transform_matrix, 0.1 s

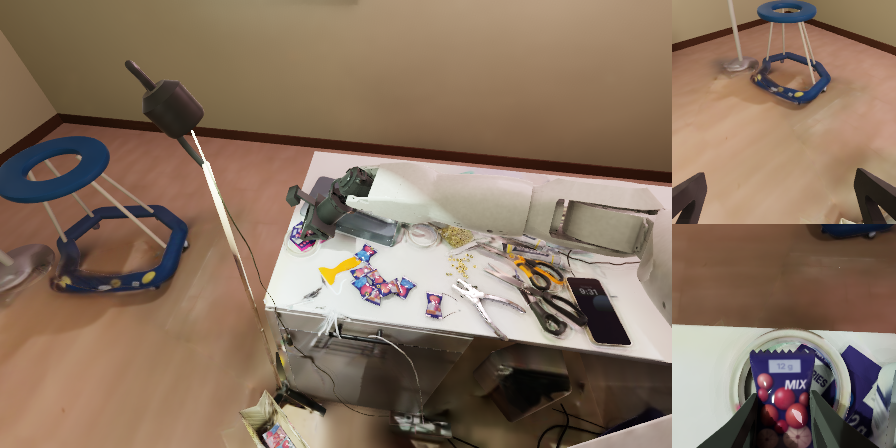R 653 -286 56, 44 43 -79, 68 -73 -1, 32. L 440 249 87, 93 0 -36, -1 -100 -2, 89. Base. Head -40 48. Camera 185 8 697, 51 -43 -74, -64 -76 0
right matrix: 0.581 0.685 0.440 0.653 0.536 -0.729 0.426 -0.286 0.612 -0.012 -0.790 0.056; gripper: 0.032
left matrix: 0.363 -0.013 0.932 0.440 -0.024 -1.000 -0.005 0.249 0.932 -0.020 -0.363 0.087; gripper: 0.089
base: 0.000 0.000 0.000
head: -0.703 0.840

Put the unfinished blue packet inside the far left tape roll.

right matrix: 0.582 0.677 0.450 0.660 0.534 -0.736 0.417 -0.291 0.613 -0.002 -0.790 0.054; gripper: 0.026
